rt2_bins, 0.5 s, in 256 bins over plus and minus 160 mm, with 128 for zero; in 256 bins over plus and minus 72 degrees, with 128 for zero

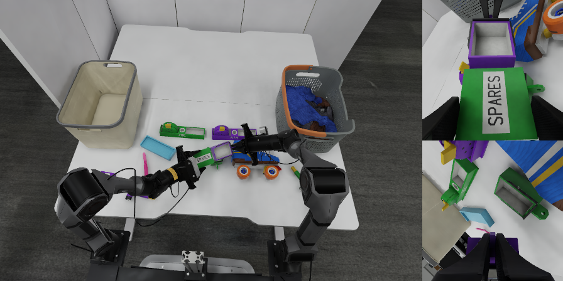R 375 -117 132, 20 75 -63, -70 -34 -63, 5. L 302 16 138, 66 -63 -41, -70 -34 -63, 64. Camera -98 -29 973, 51 1 -86, 5 -100 2

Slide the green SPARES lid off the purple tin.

0 129 128 130 128 128 128 255 129 128 128 128 128 128 121
